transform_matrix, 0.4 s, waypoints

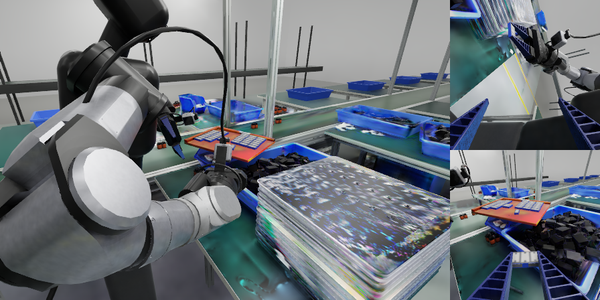R 269 -168 216, 66 74 -12, 75 -67 0, 37. L 174 -1 255, 1 -96 -27, -34 -25 91, 103. Camera -85 -690 556, 50 77 -40, 84 -54 0
right matrix: 0.077 0.746 0.661 0.269 0.091 -0.666 0.741 -0.168 0.993 0.003 -0.119 0.216; gripper: 0.037
left matrix: 0.940 -0.340 0.010 0.174 -0.081 -0.254 -0.964 -0.001 0.331 0.905 -0.267 0.255; gripper: 0.103

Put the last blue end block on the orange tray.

right matrix: 0.137 0.713 0.688 0.387 0.138 -0.701 0.700 -0.052 0.981 -0.001 -0.194 0.209; gripper: 0.025
left matrix: 0.940 -0.341 0.010 0.173 -0.081 -0.254 -0.964 -0.001 0.331 0.905 -0.267 0.255
